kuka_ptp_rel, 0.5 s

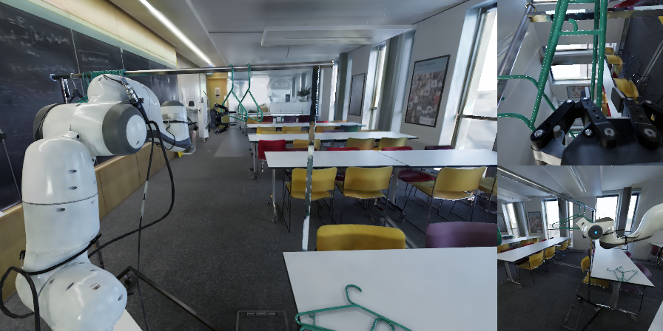R joints 14 8 20 -95 -99 119 17, 713 236 643, 90 -45 0, 2 5 -100, 38. Camera -53 -527 734, 72 64 -28, 66 -75 -1

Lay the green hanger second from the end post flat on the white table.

PTP_REL {A1 0.07, A2 0.05, A3 0.05, A4 0.00, A5 -0.19, A6 -0.24, A7 0.29}
GRIP(0.3)
